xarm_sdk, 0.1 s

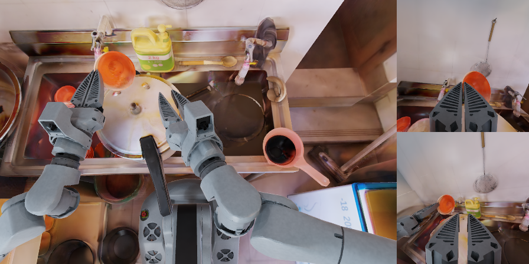R 597 27 653, 82 42 -38, 35 -90 -23, 25. L 673 229 638, 99 -9 -13, -7 -99 14, 2. Camera 325 -49 1186, 31 0 -95, -1 -100 0
right.set_servo_cartesian([597.3, 26.6, 652.9, -148.2, -63.6, -7.6])
right.set_gripper_position(177)
left.set_servo_cartesian([672.7, 229.0, 638.1, 133.6, -79.1, 41.7])
left.set_gripper_position(16)

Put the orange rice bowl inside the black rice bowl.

right.set_servo_cartesian([599.3, 29.0, 653.6, -147.7, -64.0, -8.2])
right.set_gripper_position(189)
left.set_servo_cartesian([653.2, 174.5, 640.2, 104.8, -84.8, 62.9])
left.set_gripper_position(0)
